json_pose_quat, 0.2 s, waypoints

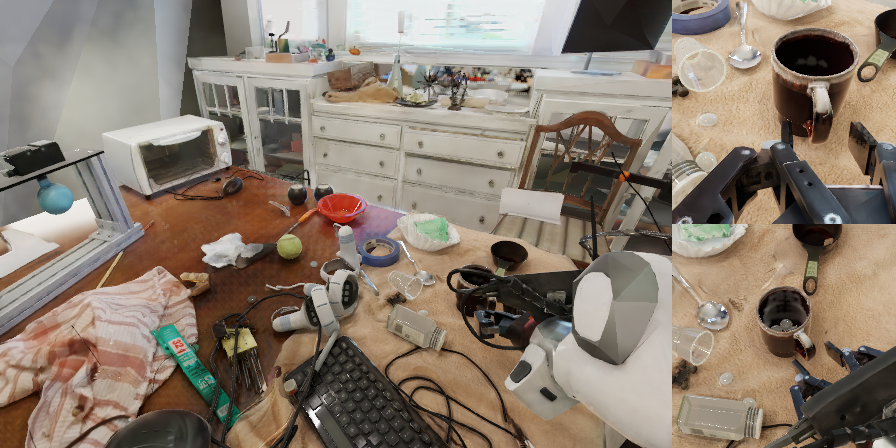R 356 14 67, 49 -72 -49, -82 -58 3, 46. Camera 377 526 514, 45 -73 -52, -85 -52 -1
{"arm": {"position": [0.356, 0.014, 0.067], "rotation": [0.245, 0.770, -0.390, 0.442], "gripper": 0.046}}

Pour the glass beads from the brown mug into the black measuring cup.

{"arm": {"position": [0.364, 0.001, 0.060], "rotation": [0.246, 0.771, -0.395, 0.434]}}
